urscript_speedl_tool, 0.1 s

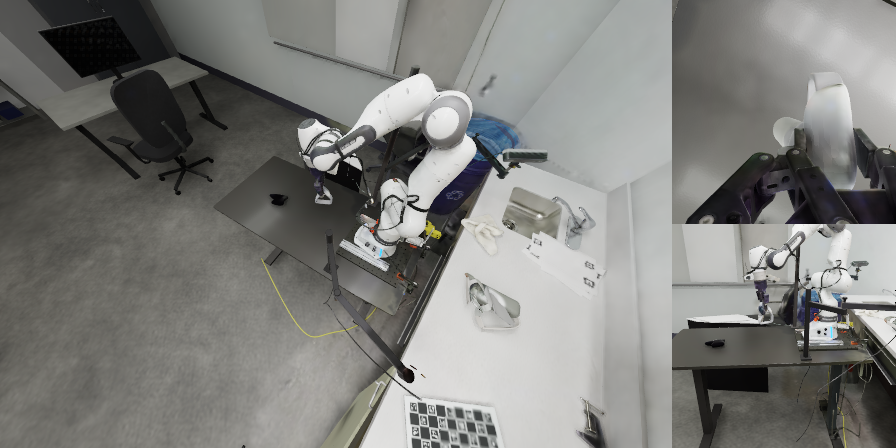R -65 755 687, 12 99 -2, -12 -1 -99, 40. Camera 976, 1 85 53, 100 -1 0

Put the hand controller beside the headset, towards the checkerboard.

speedl(in_tool([0.056, 0.138, -0.217, 0.03, -0.07, -0.55]), a=5)
rq_move(253)
